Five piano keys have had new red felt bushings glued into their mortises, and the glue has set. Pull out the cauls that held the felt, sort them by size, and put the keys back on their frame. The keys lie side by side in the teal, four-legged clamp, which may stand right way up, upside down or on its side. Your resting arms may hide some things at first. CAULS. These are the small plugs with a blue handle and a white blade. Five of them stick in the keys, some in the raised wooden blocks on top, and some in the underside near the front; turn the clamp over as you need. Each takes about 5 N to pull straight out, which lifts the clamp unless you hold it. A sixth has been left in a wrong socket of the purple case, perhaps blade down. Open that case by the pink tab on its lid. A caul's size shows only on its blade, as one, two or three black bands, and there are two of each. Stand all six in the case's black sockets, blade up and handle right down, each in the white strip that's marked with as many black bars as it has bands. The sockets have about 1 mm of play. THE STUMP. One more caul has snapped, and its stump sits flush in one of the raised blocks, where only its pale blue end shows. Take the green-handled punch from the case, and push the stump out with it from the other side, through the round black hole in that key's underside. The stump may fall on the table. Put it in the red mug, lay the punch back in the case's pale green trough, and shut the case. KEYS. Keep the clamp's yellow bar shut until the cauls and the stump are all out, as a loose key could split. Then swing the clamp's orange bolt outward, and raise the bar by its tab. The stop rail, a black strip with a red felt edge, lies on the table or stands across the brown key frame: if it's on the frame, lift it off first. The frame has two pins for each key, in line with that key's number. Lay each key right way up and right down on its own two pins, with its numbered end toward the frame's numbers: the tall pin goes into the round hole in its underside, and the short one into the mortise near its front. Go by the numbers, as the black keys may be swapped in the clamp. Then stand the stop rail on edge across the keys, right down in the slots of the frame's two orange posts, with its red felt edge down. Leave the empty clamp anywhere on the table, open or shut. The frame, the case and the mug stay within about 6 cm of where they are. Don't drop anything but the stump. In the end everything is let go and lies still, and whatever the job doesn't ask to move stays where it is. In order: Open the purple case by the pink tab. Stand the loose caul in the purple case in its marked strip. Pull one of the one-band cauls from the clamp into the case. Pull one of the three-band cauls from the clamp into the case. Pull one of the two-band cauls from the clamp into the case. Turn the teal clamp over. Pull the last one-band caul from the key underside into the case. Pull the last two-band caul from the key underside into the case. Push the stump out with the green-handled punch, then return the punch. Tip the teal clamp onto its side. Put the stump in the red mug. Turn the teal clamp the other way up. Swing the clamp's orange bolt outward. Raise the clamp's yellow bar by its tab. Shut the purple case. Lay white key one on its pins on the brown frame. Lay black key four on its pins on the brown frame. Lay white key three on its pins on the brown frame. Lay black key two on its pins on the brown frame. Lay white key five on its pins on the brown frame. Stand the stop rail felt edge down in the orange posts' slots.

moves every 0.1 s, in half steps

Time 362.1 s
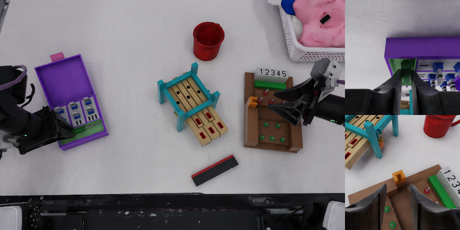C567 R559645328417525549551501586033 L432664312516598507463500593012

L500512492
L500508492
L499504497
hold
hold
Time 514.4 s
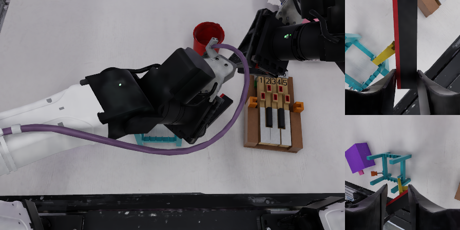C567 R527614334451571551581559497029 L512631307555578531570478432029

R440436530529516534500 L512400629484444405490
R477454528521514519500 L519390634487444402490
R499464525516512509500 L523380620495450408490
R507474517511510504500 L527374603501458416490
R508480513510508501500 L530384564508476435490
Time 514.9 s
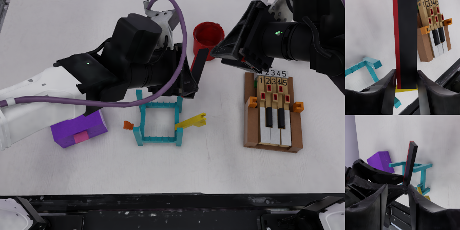C567 R521610337445561557573568498029 L509628330566559546575442466029

R510482509511508499500 L529400534510490453490
R510484509509506499500 L525416514512498468490
R509488505507504498500 L518426508513502477490
R507496504 L515432507514502481490
R503502503 L513434506514502483490
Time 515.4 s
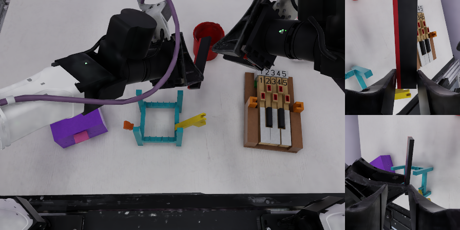C567 R522607337446558561573569499029 L512624333570552549569435469029

R503502503 L511440505513502485490
L508446502512502487490
L506452502509502490490
L502460501509500492490
L501474503506500495490
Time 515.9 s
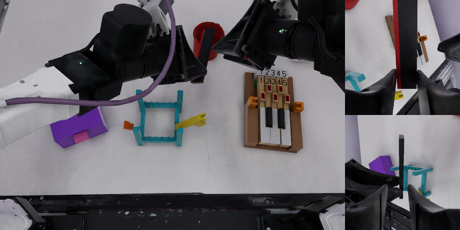C567 R522607337446558561573568499029 L512618333574545550565432466029

L501488503
L503496503
hold
hold
hold
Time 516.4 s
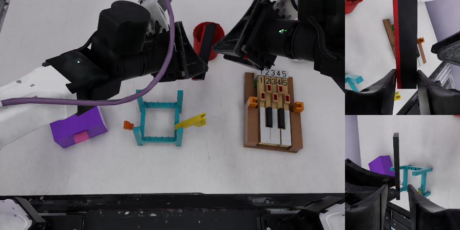C567 R522607337446558561573568499029 L513616333574543551564432465030

L500508500
L500508500
L500508500
L500508500
L500508500
L500508500
L498508499
L497508501
L497508501
L500508500
R489508509503500503500 L500508500
R481514515505498504500 L500508500
R474518521506498506500 L498506499
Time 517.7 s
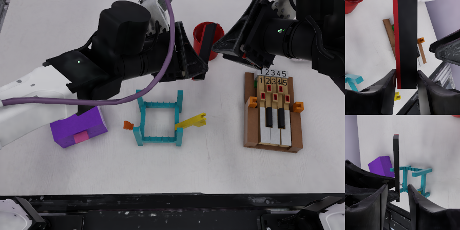C567 R521608339446558561573568500030 L513616333574544551564432465030

R478518516505498506500 L498506499
R483518507
R484520505
R482524505
R479528506
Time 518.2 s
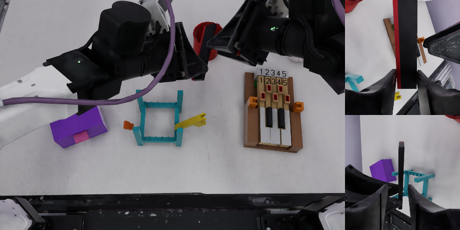C567 R519609341445556562572569502029 L513616333574544551564432465030

R482530505
R482528503
R484526503
R482528505
R486526506
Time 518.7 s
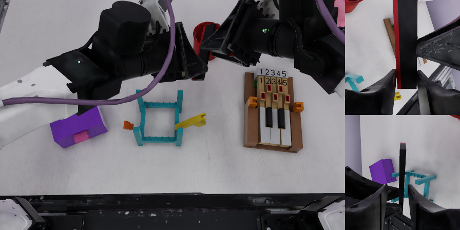C567 R516611342444556561572569503029 L513616333574544551564432465030

R489524503
R494520500
R494518498
R496518499
R495518496
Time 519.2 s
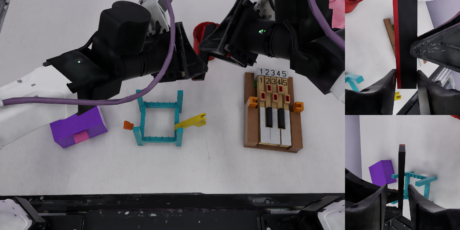C567 R516613342444556562572569503030 L513616333574544551564432465030

R497514497
R498506499
hold
hold
hold
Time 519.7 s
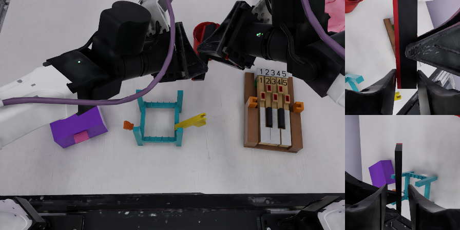C567 R515614342444556562571570502030 L513616333574544551564432465030

hold
hold
R501500498501500498470
R501500498501500498470
R501500498499500497481
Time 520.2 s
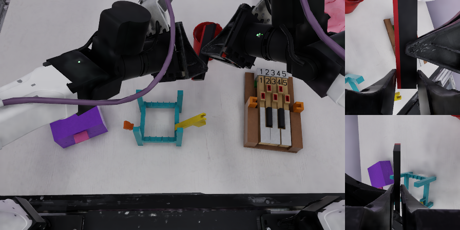C567 R515614342445556562572569501008 L513616333574544551565432465029

R499498497500498500493
R499498497499498502493
R499498497500498500493
L501502498498500499515
L501502498498500499515
L501502498498500499515
hold
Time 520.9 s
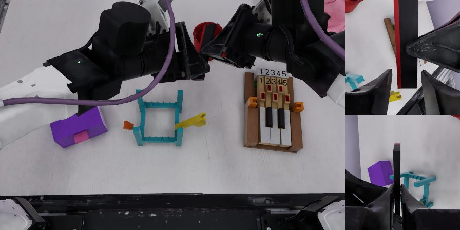C567 R515614342445556562572569501008 L513617333574544551565432465043

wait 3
L488492492
L476486484
L466478475
R498496499 L457466470
R525502495504476487493 L434452465507502504500
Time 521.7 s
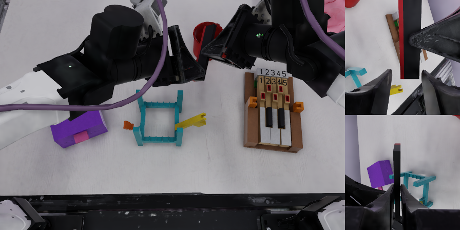C567 R516615342445557561573569502008 L509616330574545551565432466044

R552508489508454473493 L414452459510502509500
R579512483513428458493 L371472470523508541500
R600518481517414447493 L340494483535512568500
R602534467517400440493 L319516496543518591500
R604546455513392437493 L311522502548520603500
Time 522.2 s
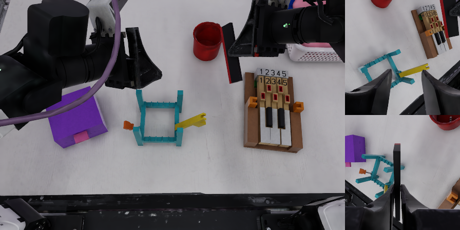C567 R531616342441567545581545538008 L485613328562555557579456456044

R607560447511388437493 L338510504546520594500
R612566445511388437493 L363498501542520580500
R614572443510388436493 L412488500529516553500
R615574446509388438493 L447486502519510533500
R617578455511394438493 L472486502511506518500
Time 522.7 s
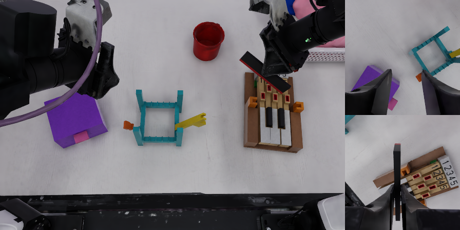C567 R550627336451586517551512585008 L466615328545564562583495445044

R619582460511398438493 L483484501509504511500
R596590467507422452493 L487482502506502508500
R573602466499444464493 L489480501506500506500
R545596476496468478493 L491480501505500504500
R528586492500484487493 L495478503
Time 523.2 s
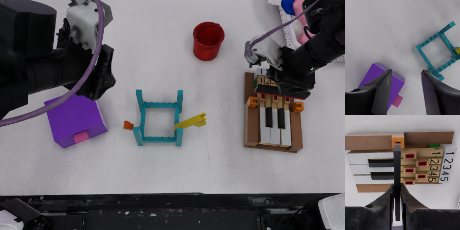C567 R562642331468595504514501599008 L464615328543565562582499443044

R519556500502494492493 L499480504
R516536501 L499488502
R515518498
R513516492494502498493
R513516485492504498493
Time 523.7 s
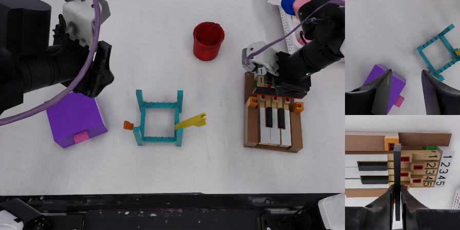C567 R563646333469595507511496599008 L464613328544564564582500443044

R514516483490504497493
R512514483490504497493
R508510488492504498493
R504508489494502500493
R501508490494502500493
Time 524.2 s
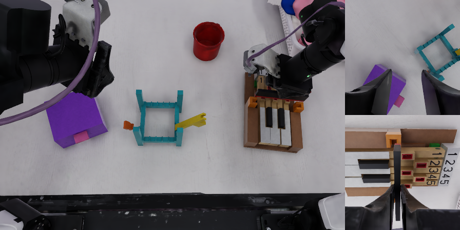C567 R564648332470595506512497599008 L464613328543564564582500443044

R500504492
R499500496
hold
hold
hold
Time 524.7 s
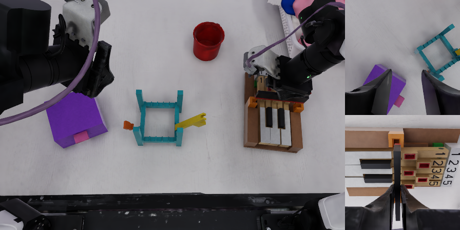C567 R564648331470595504512499599008 L464613328543564564582500443044

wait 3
R499504502
R499510502
R499510502
R498516499499498502493
R499520502
R499518504
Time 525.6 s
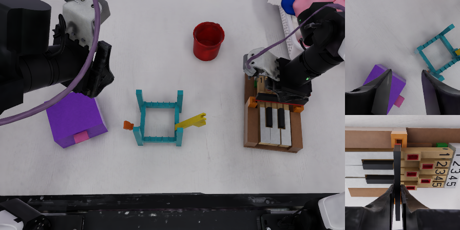C567 R564650330470595503513501599008 L464613328543564564582500443044

R498512506
R498506508
R498504508
R496504507
R496504507
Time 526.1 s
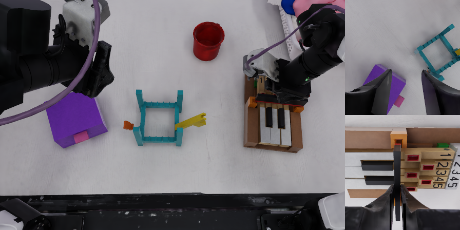C567 R564651331470595503513501599008 L464613328543564564582500443044

R496504505
R497502503
R497502503
hold
hold
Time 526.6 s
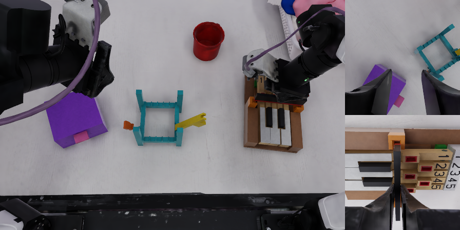C567 R564651331470595504512500599008 L464613328543564564582500443044

hold
hold
hold
hold
R501498498
R499498497
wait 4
R499504497497500501493
R498510499496500501493
R498514499494500500493
R500518500492500500493
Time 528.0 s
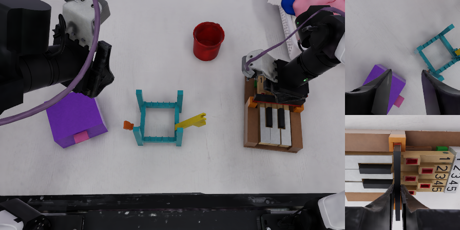C567 R564653331469595502512502599008 L464613328544564564582500443044

R500516500
R499512502
R499510502503500499493
R500514500506500500493
R500514500506500500493
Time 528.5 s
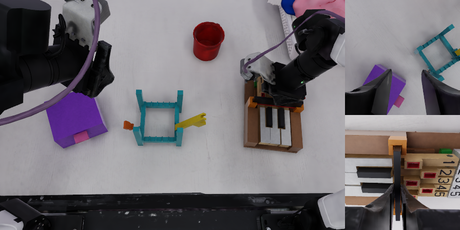C567 R564656331469595501512503599008 L464613328544564564582500443044

R499510502506500500493
R501498504
hold
hold
hold
R499498502504500499519
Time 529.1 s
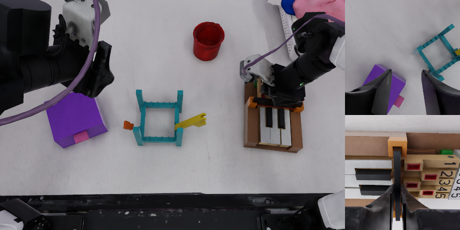C567 R564657331469595502512502599008 L464613328544564564582500443044

R499498502503500499519
R499498502502500501517
R501494504
R501494504
R501494503
R499494502
R499478502
R499464502
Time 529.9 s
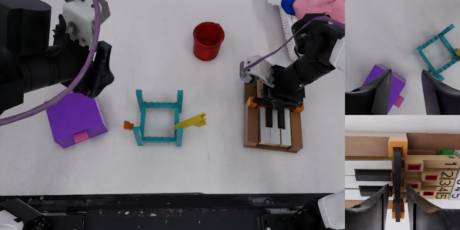C567 R564657331469595503512501599025 L464613328544564564582500443044

R499436502
R501412504
R514400488501500511500
R528400465499500523500
R536414446497498529500
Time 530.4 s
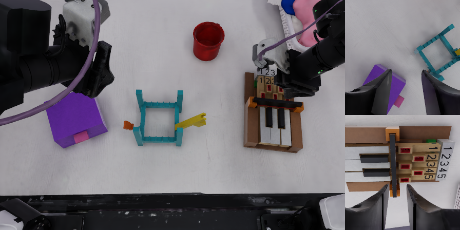C567 R567642331465593508514497599025 L464613328544564564582500443044

R532422445496496532500
R508448461497492524500
R493470475495490517500
R484486483495492511500
R487490490496494507500
